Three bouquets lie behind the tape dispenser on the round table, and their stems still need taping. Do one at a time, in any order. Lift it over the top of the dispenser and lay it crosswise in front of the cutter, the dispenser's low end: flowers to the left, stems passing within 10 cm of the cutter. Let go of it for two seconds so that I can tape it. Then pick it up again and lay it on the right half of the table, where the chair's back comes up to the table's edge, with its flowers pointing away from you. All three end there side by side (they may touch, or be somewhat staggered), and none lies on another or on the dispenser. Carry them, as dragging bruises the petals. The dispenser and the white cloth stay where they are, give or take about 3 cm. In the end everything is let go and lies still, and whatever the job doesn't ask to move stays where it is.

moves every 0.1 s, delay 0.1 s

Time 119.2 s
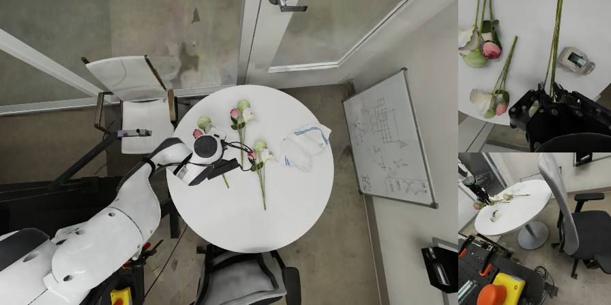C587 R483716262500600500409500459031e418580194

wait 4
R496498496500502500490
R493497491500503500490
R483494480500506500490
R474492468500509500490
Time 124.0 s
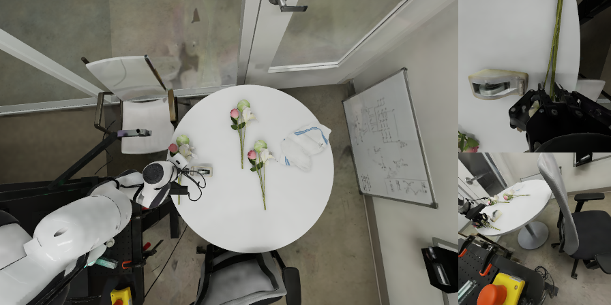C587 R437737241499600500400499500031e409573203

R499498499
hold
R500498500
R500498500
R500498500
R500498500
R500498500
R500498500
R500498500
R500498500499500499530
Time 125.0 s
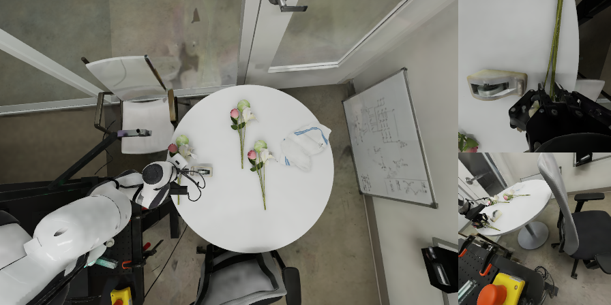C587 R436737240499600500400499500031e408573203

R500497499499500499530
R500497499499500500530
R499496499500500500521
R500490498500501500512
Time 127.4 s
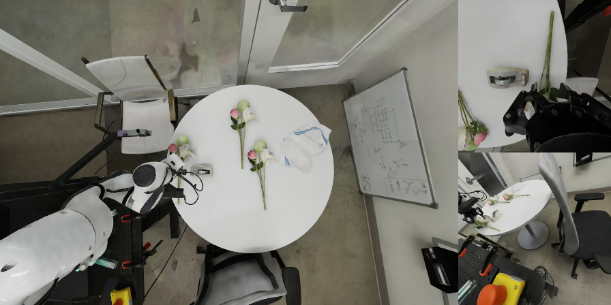C587 R436724240500600500400500500061e403562196

hold
hold
hold
hold
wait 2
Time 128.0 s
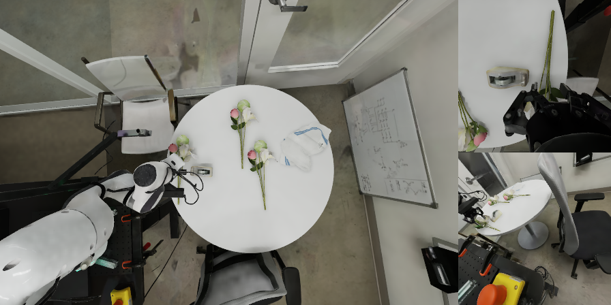C587 R436724240500600500400500500061e404562197

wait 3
R501507502
R502516504500501500500
R502523504
R503526503
R503525503
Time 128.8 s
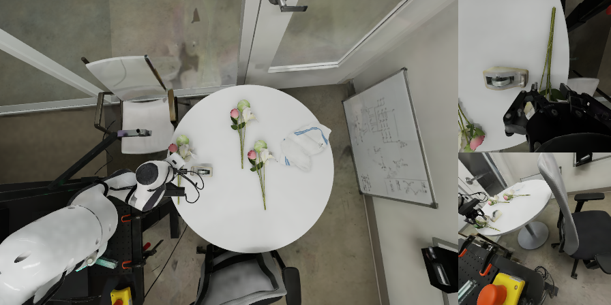C587 R436728240499600499400499500061e405565198

R504520503
R503516503501502498500
R503512502502502498500
R502511502502502498500
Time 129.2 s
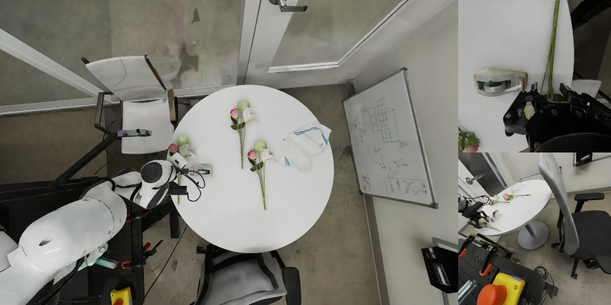C587 R436734240498600498400498499061e407570201

R501508502502502498500
R500508501502502498500
R499508500502502498500
R500506501502502499500
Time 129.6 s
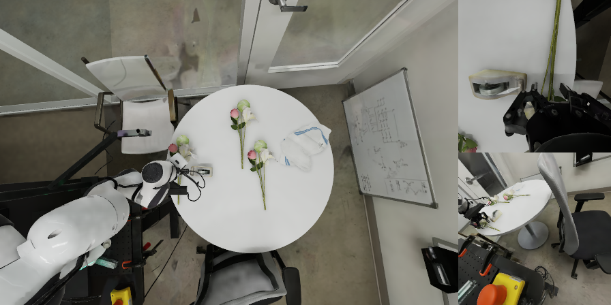C587 R436736240499600499400499499061e408572203

R500504501
R502502502502502499500
R502501502502502498500
R502500502502502498500
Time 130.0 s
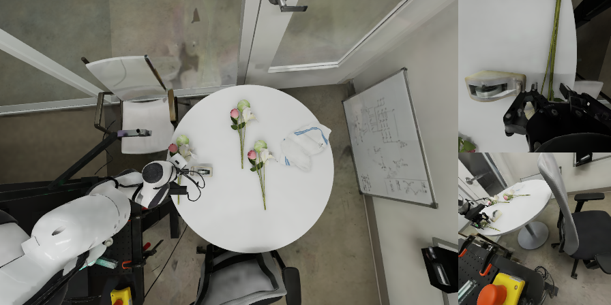C587 R435737240498600499400498499061e408573203

R501500502502502498500
hold
hold
hold
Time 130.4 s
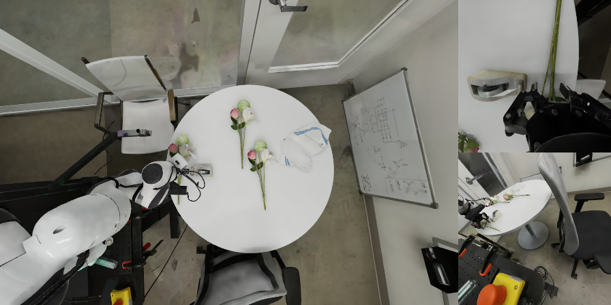C587 R436737241500600500400500501061e408573204

R499499498
R499499498
R499499498
R499499499
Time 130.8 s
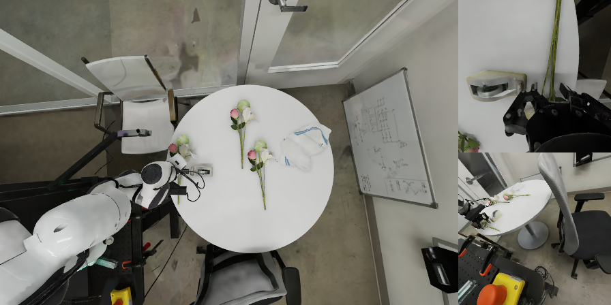C587 R436738240500600500400500501061e408573204

hold
hold
hold
R500498500500500500460
R500498500500500500460
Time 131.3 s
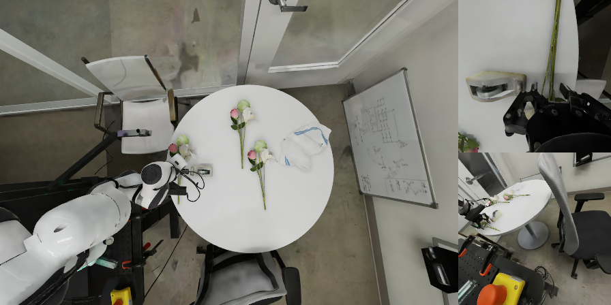C587 R436738240500600500400500501059e408573204

R500498500499500500460
R500498500500500500460
R500498500500500500462
R500498500499500500468
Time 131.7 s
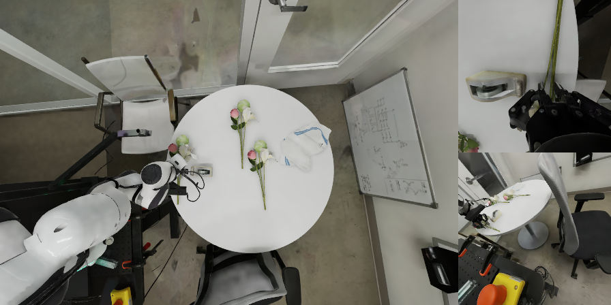C587 R436738240500600500400500501031e408573204

R500498500499500500469
R500498500499500500469
hold
hold
R501499498
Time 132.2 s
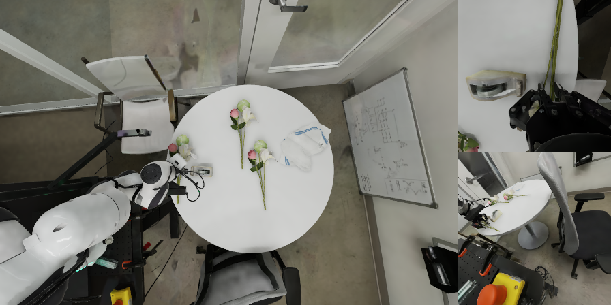C587 R436737241500600501400500501031e408573204

R500500498
R499493497
R498486497
R496470496
R495455496
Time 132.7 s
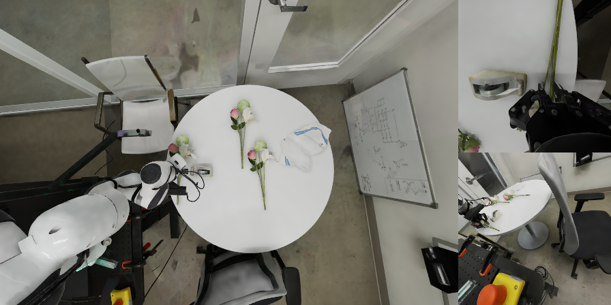C587 R436736240501600500400501501031e407571203

R494443497
R495435497
R496451496
R496469495
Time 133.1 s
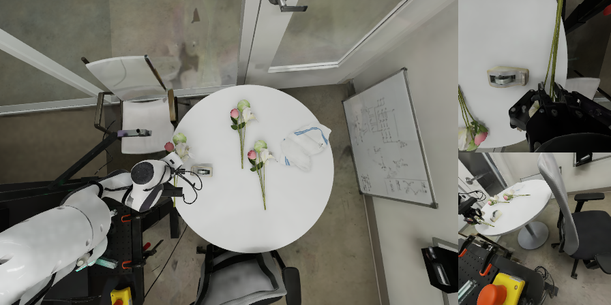C587 R436721240501600499400501501031e401561197

R495487496
R495498498502500503490
R496502500502499503490
R498502501502499503490
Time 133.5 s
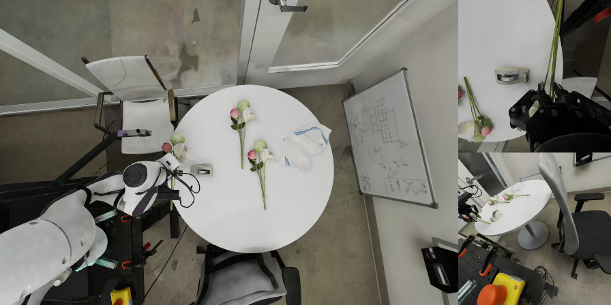C587 R435715239502600498400502502031e398555193

R500502502
R501502502
R500502502
R500503502
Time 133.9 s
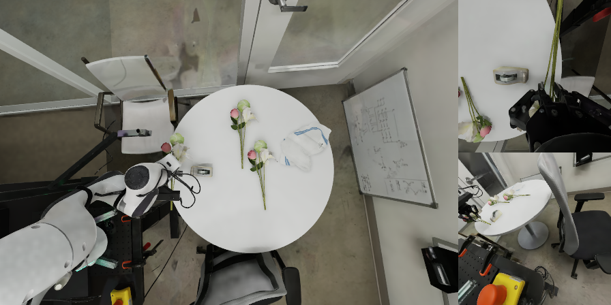C587 R435715239500600500400500501031e399555191

R500503502
R501503501
R501502501
R502502501
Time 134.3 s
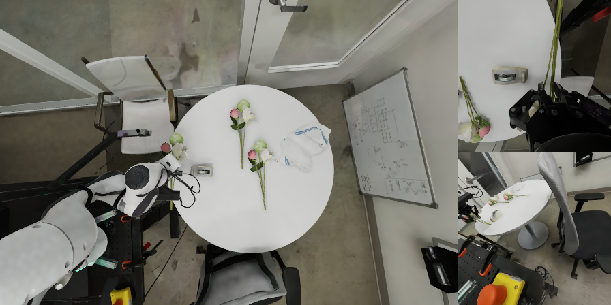C587 R434716239499600500400499501031e399555191

R503501502
R503501502
R502500501
hold
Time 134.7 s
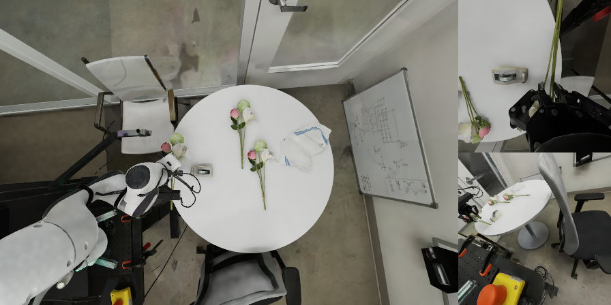C587 R435716239499600500400499501031e399556192

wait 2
R505500496500503499490
R509500491500505499490
R520499482500510499490
R528499474500514499490
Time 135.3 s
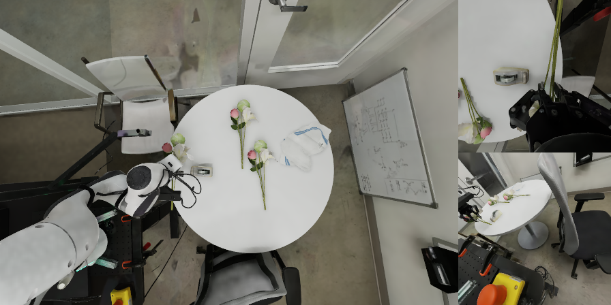C587 R436716238499600500400499503031e400556191

R527499475500513500490
R529499473500514500490
R529499472500515500490
R532499470500516500490
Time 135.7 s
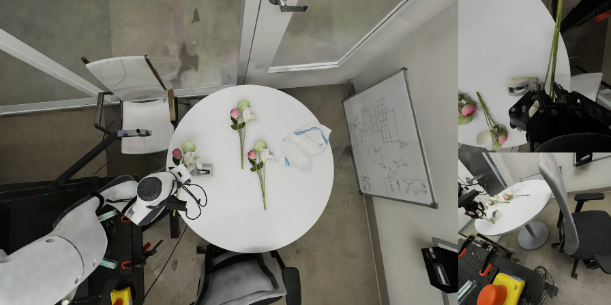C587 R446716229500600501402500519031e403556187

R524499477499513500490
R526500476499513500490
R527500475499514500490
R531500471499516500490
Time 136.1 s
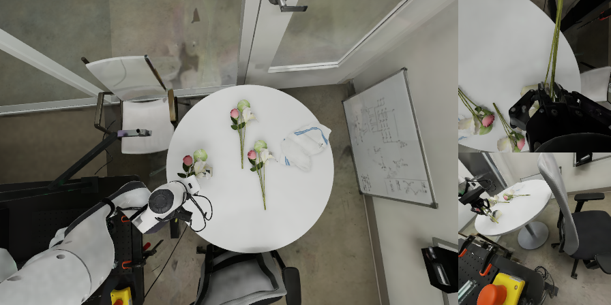C587 R453715222500600501405500530031e405556183

R525500476499514500490
R527500475499514500490
R528500475499516500490
R532500472500518500490
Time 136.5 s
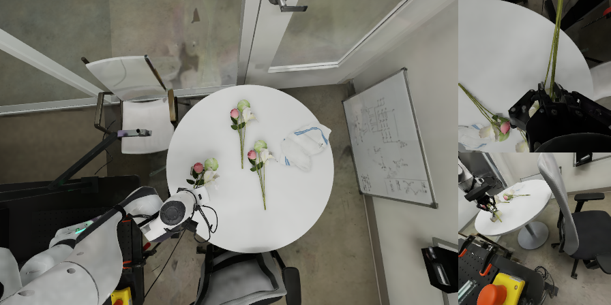C587 R462715214500600500410500543031e407557179

R526501477500514500490
R527501476499515500490
R528501474499516500490
R532500472499518500490
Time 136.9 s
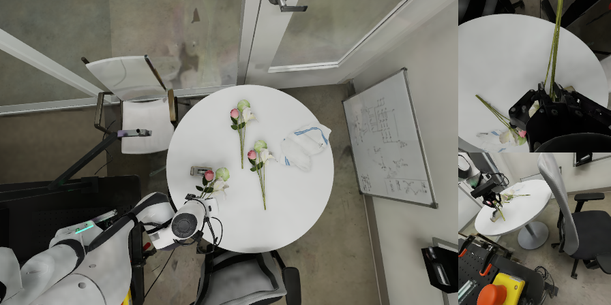C587 R471715206500600501416500555031e409559176

R526500478499514501490
R528501476499515501490
R530501475499516500490
R533501471499518500490
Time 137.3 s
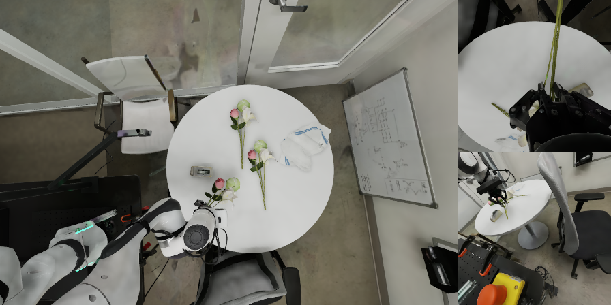C587 R479714198500600501425499566031e412560173

R527501477499515500490
R528501476499515500490
R530501475499516501490
R534501471499518501490
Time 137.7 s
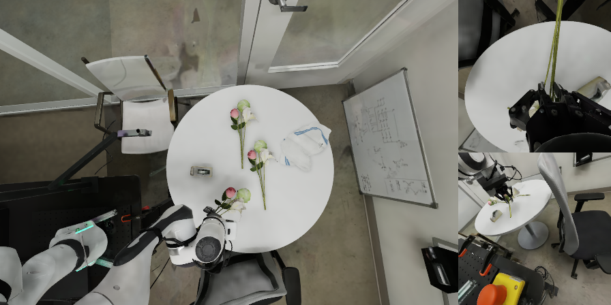C587 R488714190500600501435500576031e414563170

R528501477499515500490
R529502476499515500490
R530502475499516500490
R534501471499518501490
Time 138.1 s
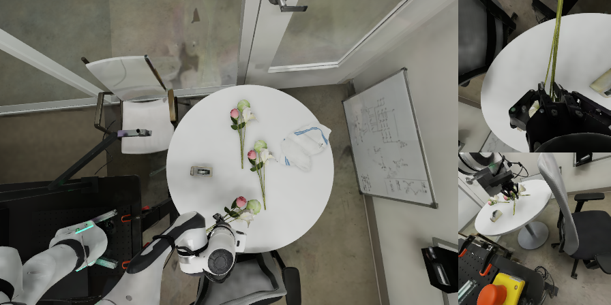C587 R497714182500600501447499585031e417566168

R528501476499515501490
R530501475499515500490
R532502474499516500490
R536502471499518500490
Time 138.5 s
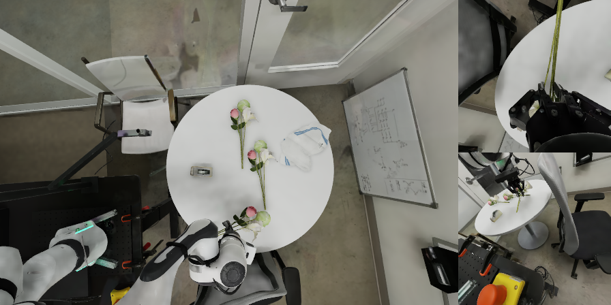C587 R505713174500600501459499591031e420569166

R529502477499515501490
R530505475499515501490
R532508474499516501490
R533509473499516500490
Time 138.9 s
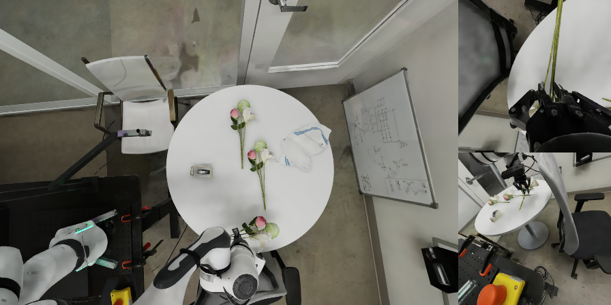C587 R513713166500600501473499596031e423574163

R531520474498515500490
R528530475498513500490
R521529483498510500490
R515533489499507500490
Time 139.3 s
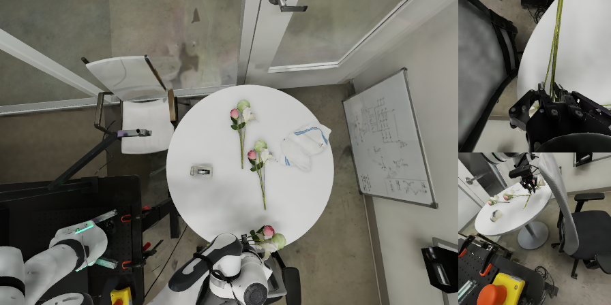C587 R521718159500600501485499599031e427582161

R511532493499505500490
R509529495499504500490
R508521496498503500490
R508518496498503499490
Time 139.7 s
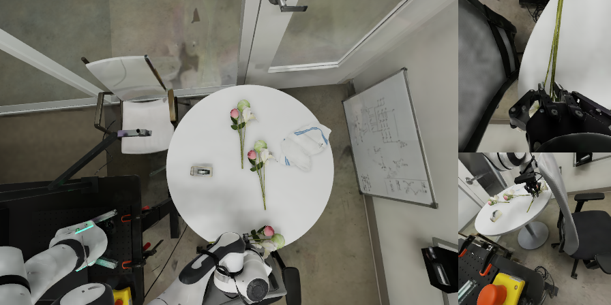C587 R522728156499600501488498599031e430590160

R508515497498503499490
R507514496498503499490
R507512496498503498490
R506509496498503498490
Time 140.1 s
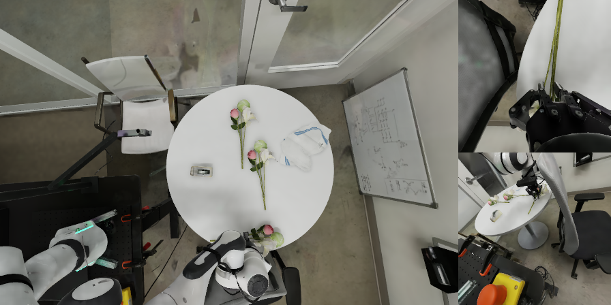C587 R523732156498600501488498599031e431594160

R506509496498502498490
R507509496498502498490
R507510496498502498490
R507509496498502498490
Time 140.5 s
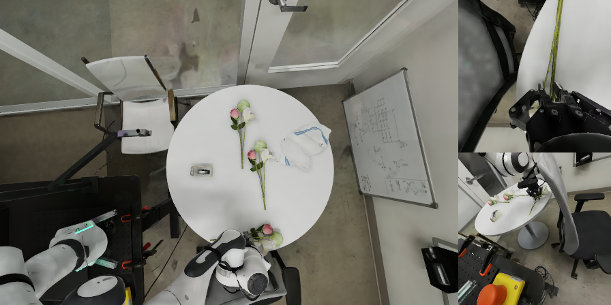C587 R523735156498600501488498599031e432596160

R507507496498502498490
R507504497498502498490
R506502497498502498490
R505502497498502498490
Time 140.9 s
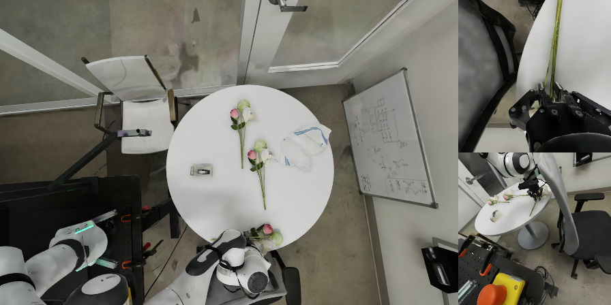C587 R523736155498600501488498599031e432598160

R505501497498502498490
R504501497499502498490
R503501498
R502500499
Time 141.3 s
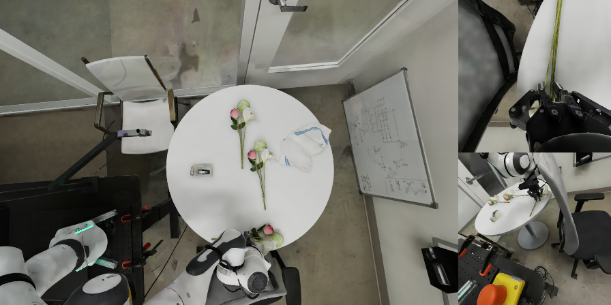C587 R524737155499600501490499599031e432599160

hold
hold
hold
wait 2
R499500500499499500530
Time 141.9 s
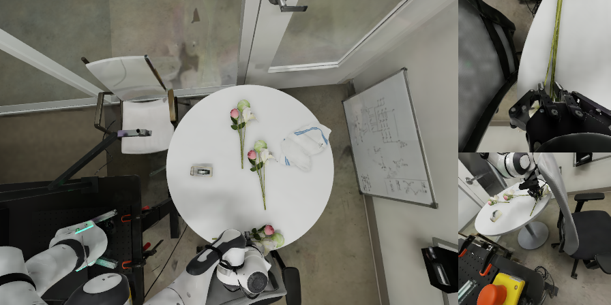C587 R524737155500600501491499600031e432599160

R499499500499499500530
R499498500499499500530
R499497500499500500522
R498489499500500500512
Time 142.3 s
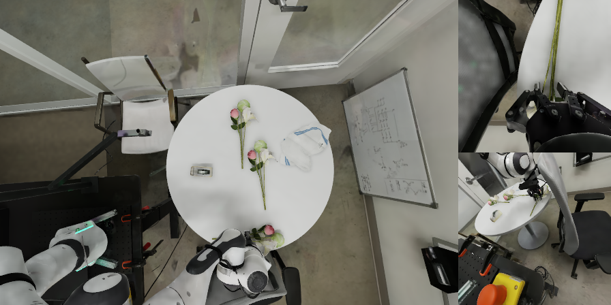C587 R525737155500600500490500599053e432599160

R498481499
R498462500500500501485
R496444501500499501485
R493441508499494502489
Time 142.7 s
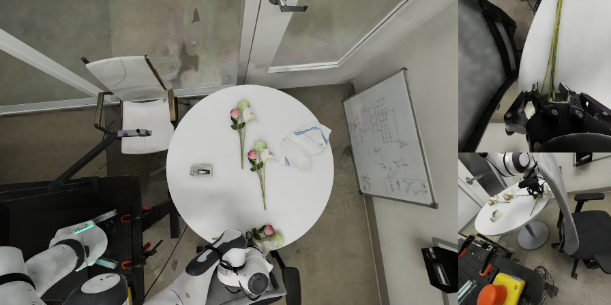C587 R527733155502600500490500599053e432597160

R489444516499490502500
R487462528498483502500
R487479536497477502500
R488492541497474502500
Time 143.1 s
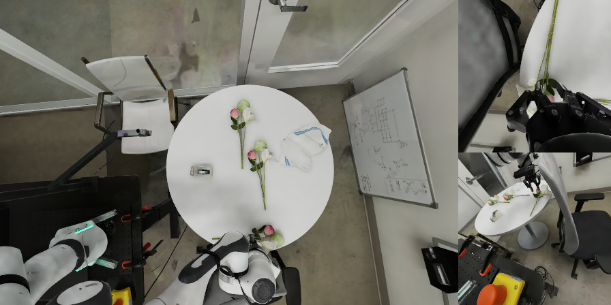C587 R530719159505600497481503598046e429588162

R492497542498472501500
R496498541498471499500
R500498539498471498500
R501499538499471497500
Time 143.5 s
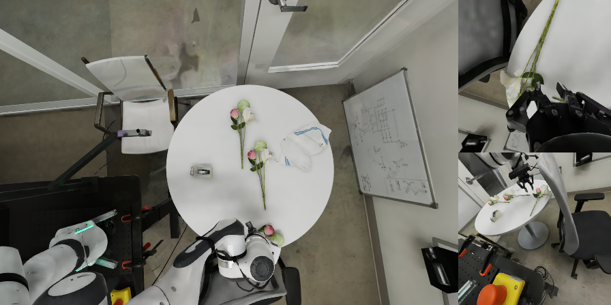C587 R530718172507600495456508589046e429587167

R503500539499471497500
R504501539499471497500
R505502539500471497500
R506503539500471496500
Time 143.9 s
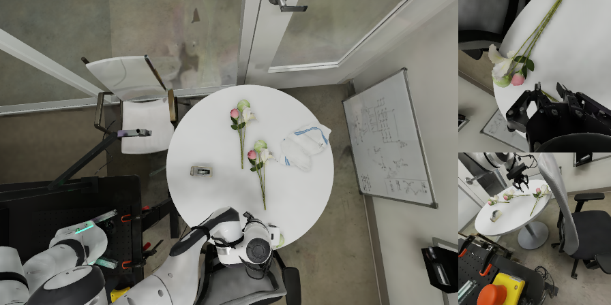C587 R532717185512599495433512574046e429588171

R508503539500470496500
R510503539500470496500
R511503540501471496500
R513503541501471495500
